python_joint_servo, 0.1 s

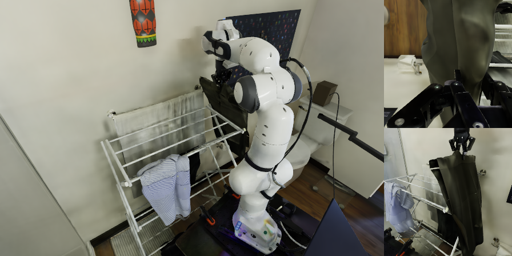R joints -26 1 -8 -91 -3 92 -25, 460 -327 457, -4 -3 -100, 17 98 -3, 26. Camera -177 556 964, 56 -57 -60, -71 -70 0
arm.servo_j([-0.462, 0.022, -0.134, -1.587, -0.048, 1.601, -0.434])
arm.gripper.move(0.026)

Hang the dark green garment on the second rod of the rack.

arm.servo_j([-0.430, -0.077, -0.101, -1.747, -0.011, 1.678, -0.351])
arm.gripper.move(0.000)
